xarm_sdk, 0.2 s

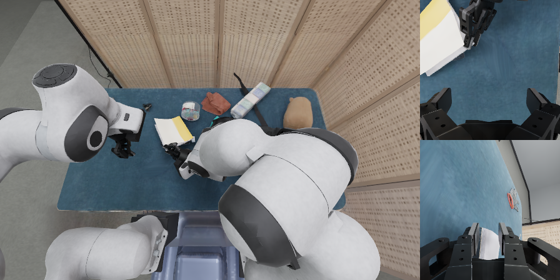R 373 190 92, 38 85 -36, 44 18 88, 24. L 328 247 310, 0 1 -100, -100 3 0, 85. Camera 132 -37 857, 37 3 -93, 5 -100 -1
right.set_servo_cartesian([372.7, 190.0, 92.0, 112.4, -17.8, 148.7])
right.set_gripper_position(240)
left.set_servo_cartesian([328.4, 247.0, 309.7, -180.0, 0.7, -91.9])
left.set_gripper_position(850)

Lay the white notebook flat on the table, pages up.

right.set_servo_cartesian([378.3, 193.5, 110.2, 112.6, -17.9, 149.0])
right.set_gripper_position(216)
